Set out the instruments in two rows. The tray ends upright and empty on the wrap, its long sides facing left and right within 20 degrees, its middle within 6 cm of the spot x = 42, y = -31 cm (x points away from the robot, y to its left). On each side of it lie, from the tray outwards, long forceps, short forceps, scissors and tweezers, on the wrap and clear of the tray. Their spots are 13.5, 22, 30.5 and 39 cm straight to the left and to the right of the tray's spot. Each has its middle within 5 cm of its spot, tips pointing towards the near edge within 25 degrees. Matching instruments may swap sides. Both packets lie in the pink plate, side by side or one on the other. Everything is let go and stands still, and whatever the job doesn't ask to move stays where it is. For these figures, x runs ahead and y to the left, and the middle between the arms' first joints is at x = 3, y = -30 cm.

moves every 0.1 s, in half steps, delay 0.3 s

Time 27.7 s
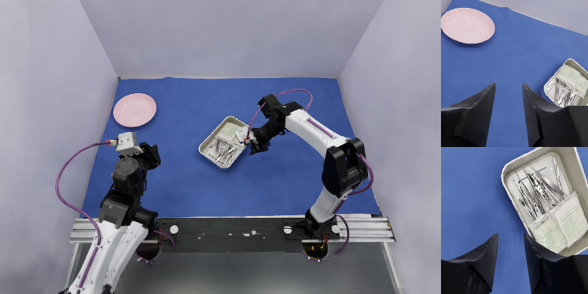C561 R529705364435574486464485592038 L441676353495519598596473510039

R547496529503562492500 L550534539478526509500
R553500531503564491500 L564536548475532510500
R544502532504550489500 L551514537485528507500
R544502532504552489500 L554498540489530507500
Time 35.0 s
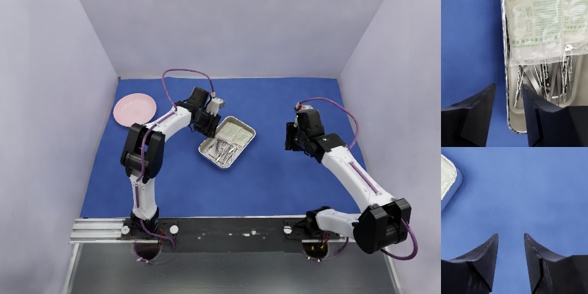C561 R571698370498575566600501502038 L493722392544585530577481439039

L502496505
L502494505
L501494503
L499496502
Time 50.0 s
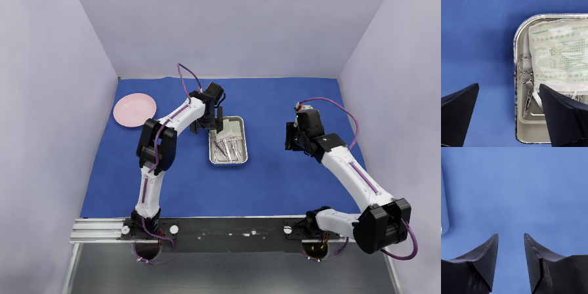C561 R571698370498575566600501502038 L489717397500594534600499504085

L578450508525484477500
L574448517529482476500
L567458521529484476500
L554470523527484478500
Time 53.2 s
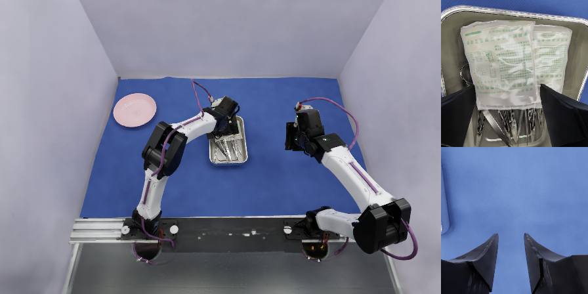C561 R571698370498575566600501502038 L507728398511586550597481512085

L500502500500500500460
L502500501501500498460
L500500500500500500460
L500500500500502500460
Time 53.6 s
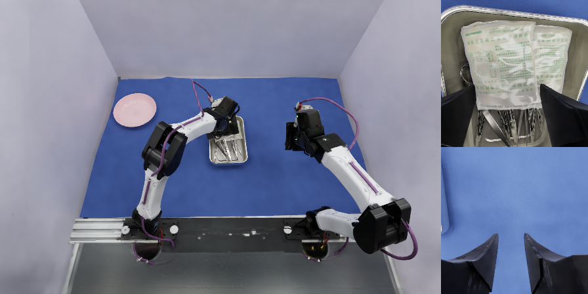C561 R571698370498575566600501502038 L507728398511585551597480512075

L501500498500502500460
L500500500500502500460
L503480492
L506460487
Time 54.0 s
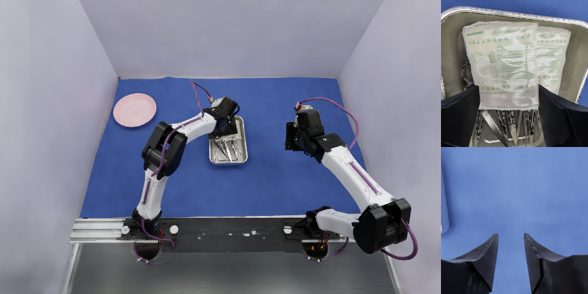C561 R571698370498575566600501502038 L507728398511585551597480513073

L509426480
L511392474
L503360473499502502490
L496334482
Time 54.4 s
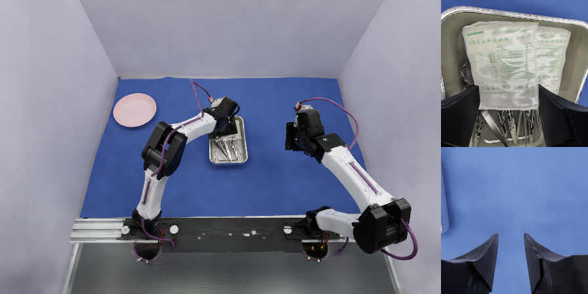C561 R571698370498575566600501502038 L507728398511586551597480513073

L459358496506500500490
L428398505
L408436508502502505490
L395462517499504508490
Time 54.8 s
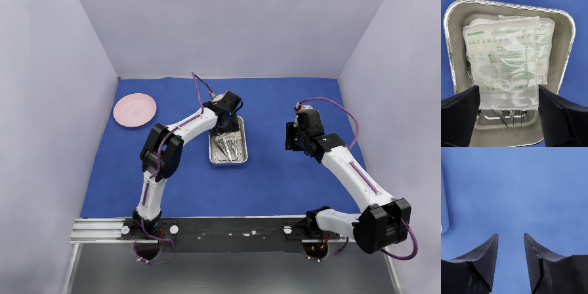C561 R571698370498575566600501502038 L508713395510586549597481513073

L396474513499506510490
L408472510499510508490
L412468510501512504490
L414464515503514503490
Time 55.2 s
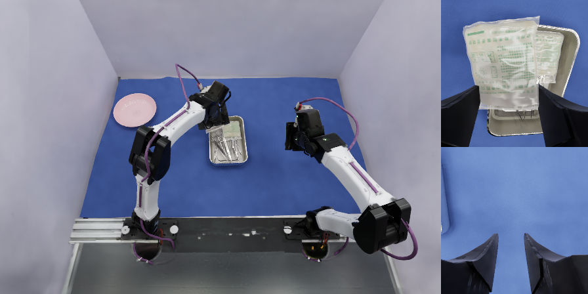C561 R571698370498575566600501502038 L493709398505587550597485517073

L414466517503514503490
L415470519503514503490
L418472522506514502490
L419472525506514502490
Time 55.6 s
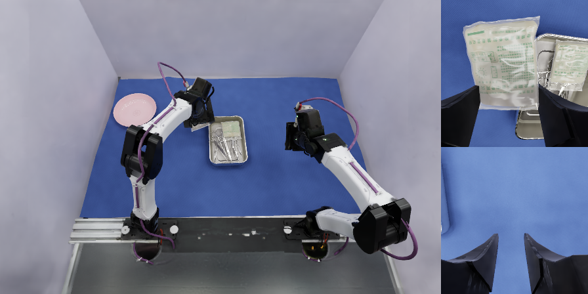C561 R571698370498575566600501502038 L478710400501588548598489518073

L421472528508514501490
L422470535508514501490
L424474535510514501490
L424478537508514501490
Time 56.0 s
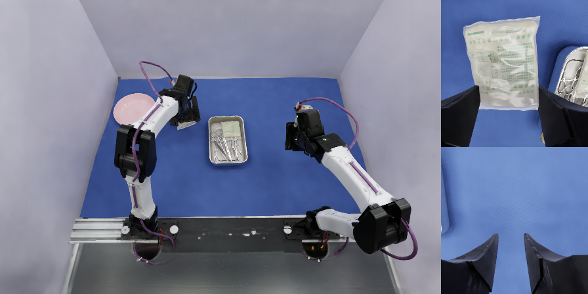C561 R571698370498575566600501502038 L463711403499589545598492518073

L422480541508514501490
L424486543508514501490
L422488547508514501490
L424486554510514501490
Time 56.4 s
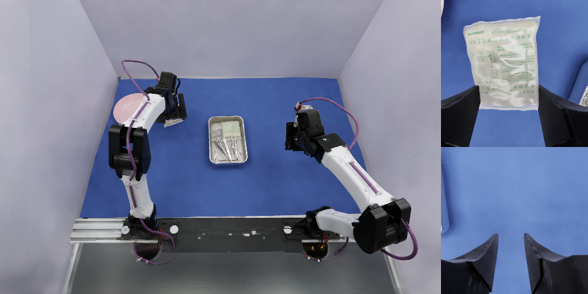C561 R571698370498575566600501502038 L449712406497589545598494518073

L425482557512516502490
L422480560512514502490
L421480557512514502490
L419482557509514503490
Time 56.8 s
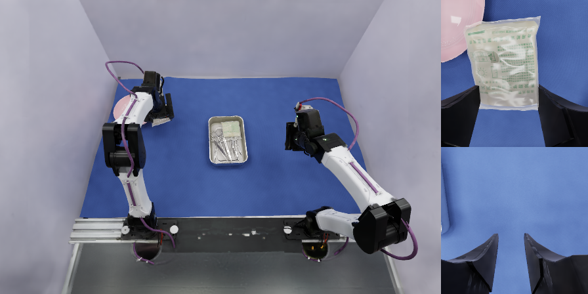C561 R571698370498575566600501502038 L435715409496590543598496518072

L418484552509514503490
L424484548508514503490
L436484539506514502490
L448482533506514502490
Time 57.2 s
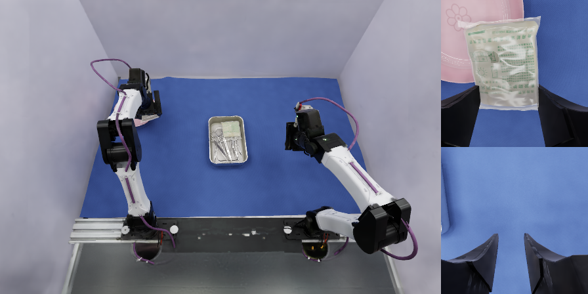C561 R571698370498575566600501502038 L421716415494589545598498518072

L459482526504514499490
L469480523504514499490
L473480522504512499490
L478480520504512499490
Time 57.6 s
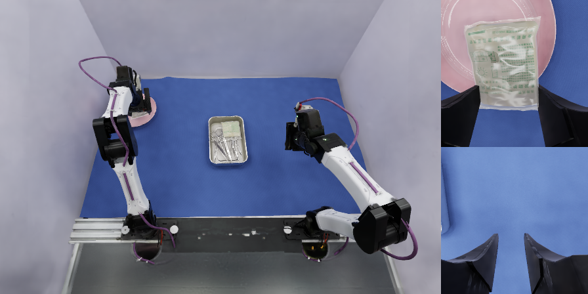C561 R571698370498575566600501502038 L411718419493589545599500517072

L481480519504510499490
L483480518505510498490
L483478518505510498490
L481478517505510498490
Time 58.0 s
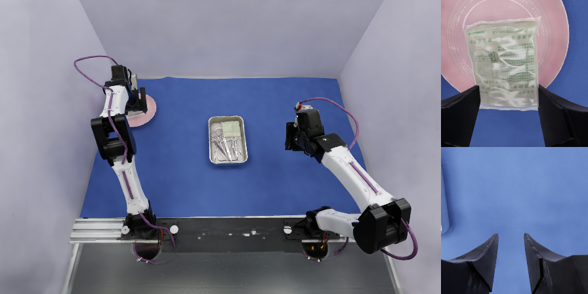C561 R571698370498575566600501502038 L407718420493589545599500515072

L485478518505510498490
L490478516505508498490
L497478514505508498490
L501478511505508498490
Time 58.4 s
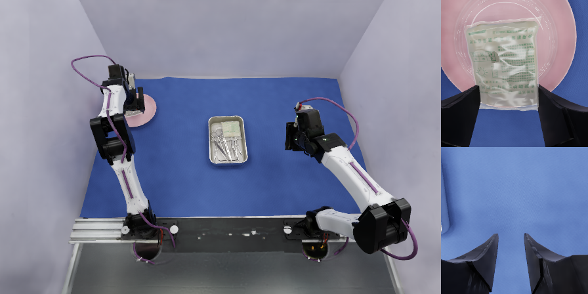C561 R571698370498575566600501502038 L404718421493589545599500515072

L502478513505508498490
L502476513505508498490
L501480511505508498490
L500488506504506499490
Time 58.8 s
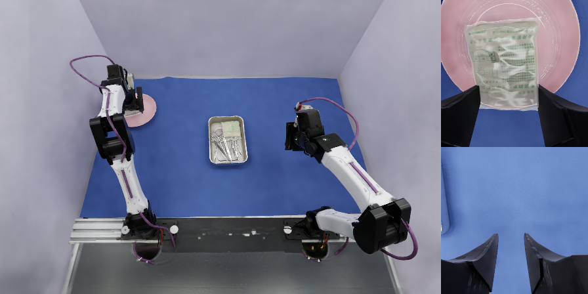C561 R571698370498575566600501502038 L404718422493589545599500515072

hold
hold
L495510515
L488520534
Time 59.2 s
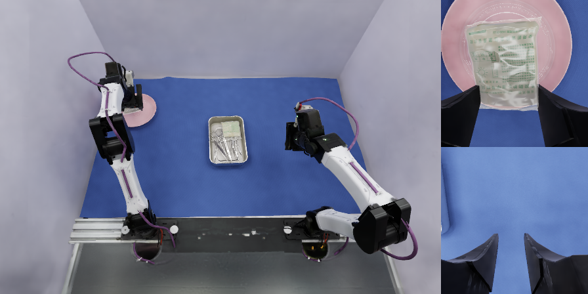C561 R571698370498575566600501502038 L404716423495588548599499511072

L488540534
L490552522
L496550505
L496542505
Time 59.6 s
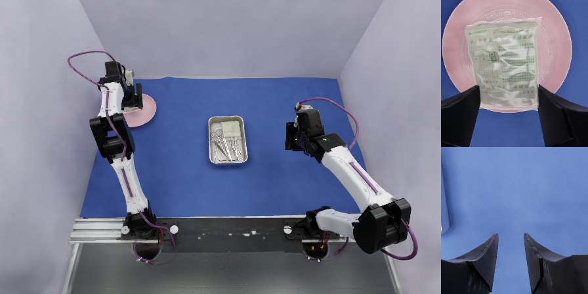C561 R571698370498575566600501502038 L403718427496587549599499511072

L495540507
L498542506
L498538506
L498536506
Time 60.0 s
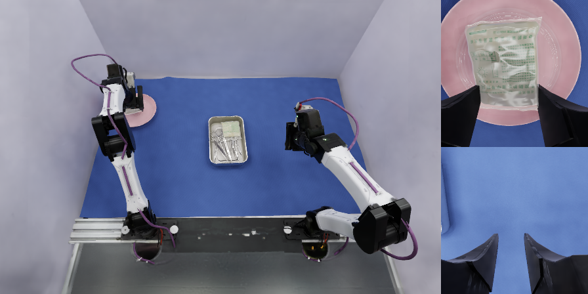C561 R571698370498575566600501502038 L403723427496588547599499511072

L498536506
L498536506
L499534504
L499528502
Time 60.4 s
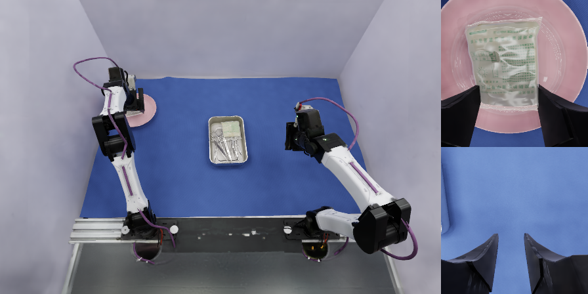C561 R571698370498575566600501502038 L403726427496588547599499510072

L497524501
L497520501
L500520500
L498520499
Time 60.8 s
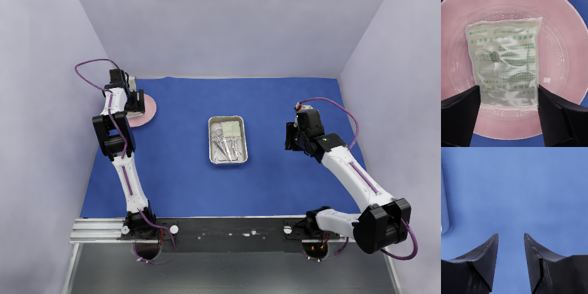C561 R571698370498575566600501502038 L403728428496588548599499510072

L499520497
L500514500
L497508501
L499504504
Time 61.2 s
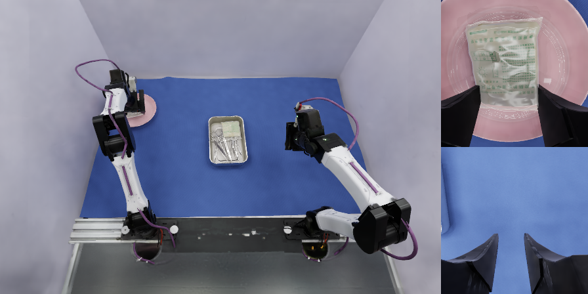C561 R571698370498575566600501502038 L403729427496588548599499510072

L499502502
hold
hold
hold
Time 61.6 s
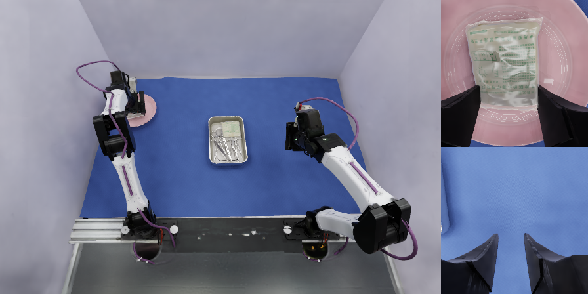C561 R571698370498575566600501502038 L402730428496587548599499510071

L501500498498500499516
L500500500500500500516
L500496500500500500515
L502492501
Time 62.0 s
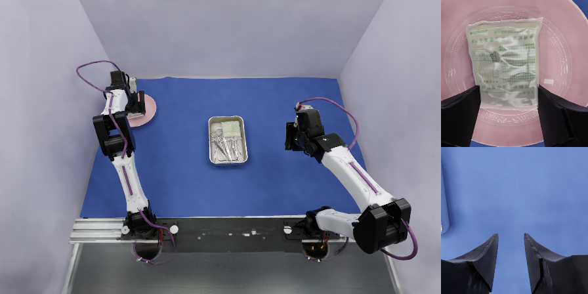C561 R571698370498575566600501502038 L402730428496587548599499510072

L501464496
L501436492
L502402488
L501368485
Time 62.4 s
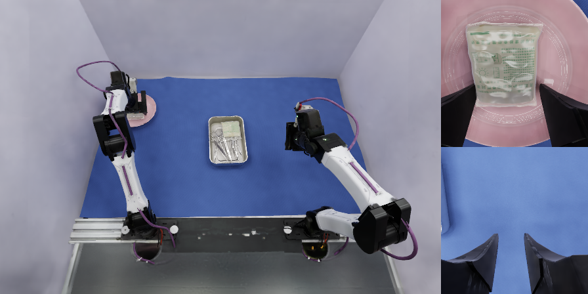C561 R571698370498575566600501502038 L402731428496588548599499510086

L526366481504500501500
L553380470
L566400462
L585424462503500503500
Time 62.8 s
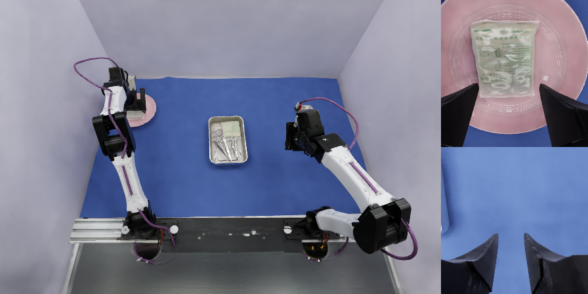C561 R571698370498575566600501502038 L403723427496588547599499511086

L597448464
L599464464
L565464482505496504500
L561458489511496504500
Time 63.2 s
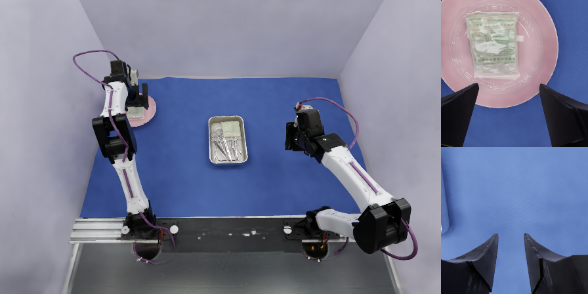C561 R571698370498575566600501502038 L413715422496589545600499509086

L563454490513494505500
L579454481511494504500
L591450481513496505500
L599450483515498505500
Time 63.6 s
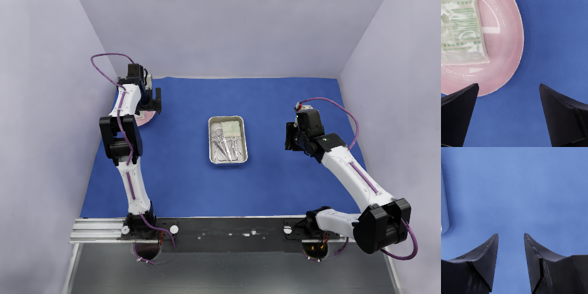C561 R571698370498575566600501502038 L424717417496591542600501509086

L594456480513496505500
L587458481514494503500
L583462480512494502500
L584462478512494502500
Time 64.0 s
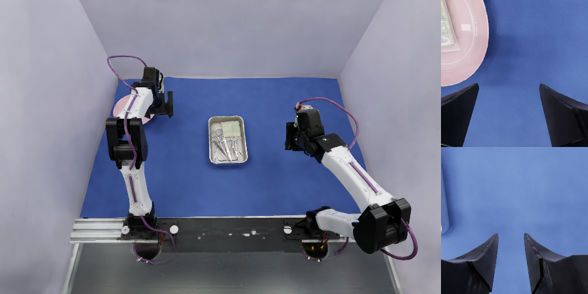C561 R571698370498575566600501502038 L439716413495590542600503506086

L586462477512494502500
L588462478512494502500
L588462478512492502500
L586462477511492504500
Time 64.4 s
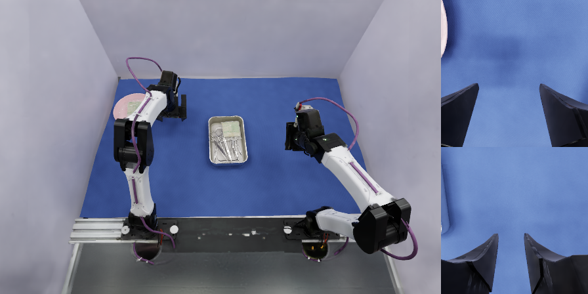C561 R571698370498575566600501502038 L453717409494590543600504506086

L583464474509492503500
L582466471509492503500
L581468469508492503500
L582470471505492504500
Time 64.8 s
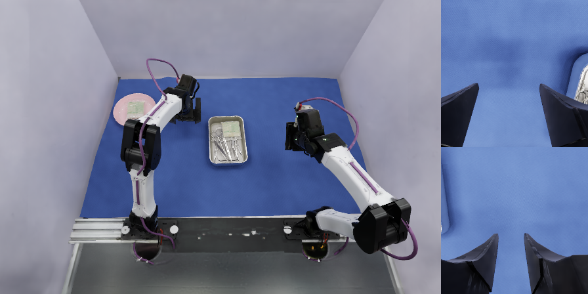C561 R571698370498575566600501502038 L468716406493589545600505505086

L584470472505492504500
L584474476505492504500
L583484474502492505500
L580488471502492507500
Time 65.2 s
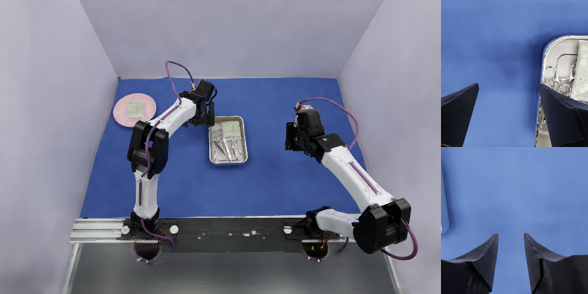C561 R571698370498575566600501502038 L482715401493588546600505505086

L580486471502492507500
L574484470502492507500
L564482474502492505500
L548482477502492507500
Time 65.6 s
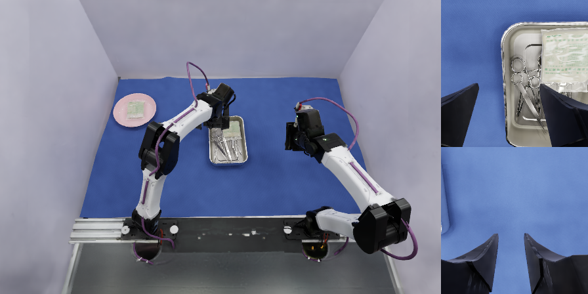C561 R571698370498575566600501502038 L497716398492588547600506505086

L534482480502492507500
L527482484502494507500
L522482486502494507500
L517482487502496507500
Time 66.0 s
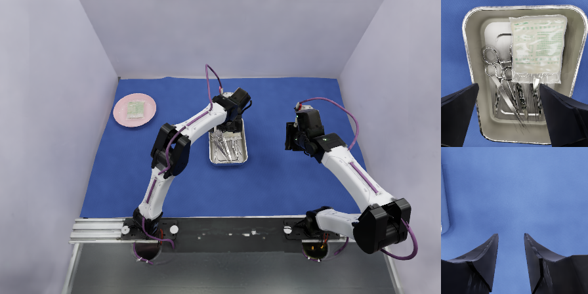C561 R571698370498575566600501502038 L507716394492588547600507505086

L515482488504496506500
L513482487504496506500
L513480487504496506500
L516480491502498505500
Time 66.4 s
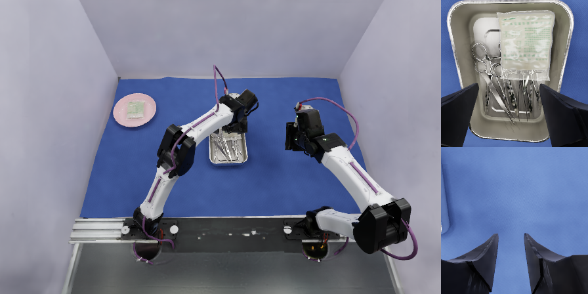C561 R571698370498575566600501502038 L511716393491588546600507506086

L511482491502498505500
L505482493502498505500
L498482493502498505500
L498480495504498506500
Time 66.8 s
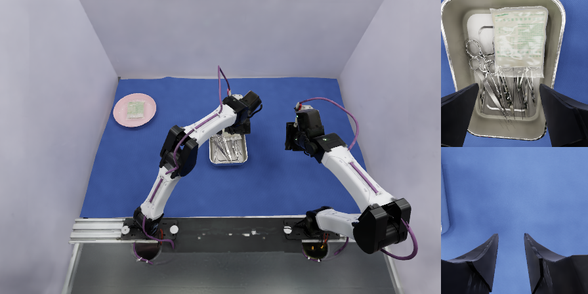C561 R571698370498575566600501502038 L514716392490588546600507506086

L498480495504498506500
L498480495504498506500
L499482496
L499490497
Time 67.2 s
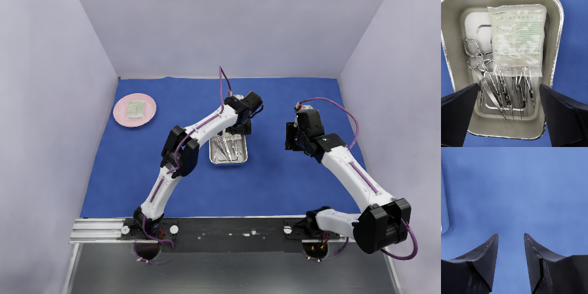C561 R571698370498575566600501502038 L514716392489588546599508507086

L496496499
L496500501
hold
hold
